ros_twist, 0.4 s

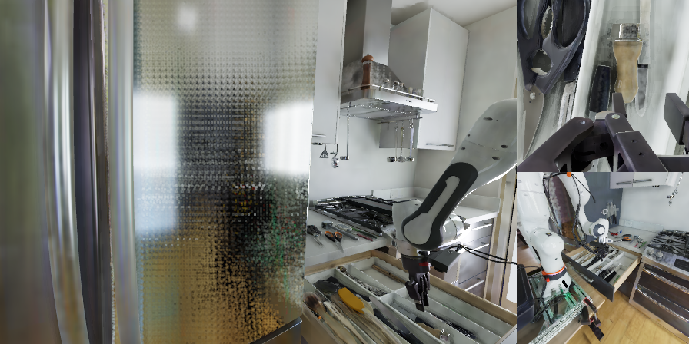R 361 -22 -59, -21 -7 -97, -25 97 -2, 35. Camera -46 730 429, 93 -35 -9, -35 -94 3

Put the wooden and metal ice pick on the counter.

twist: {linear: {x: -0.001, y: 0.001, z: -0.006}, angular: {x: 0.00, y: 0.00, z: 0.00}}
gripper: {position: 0.035}
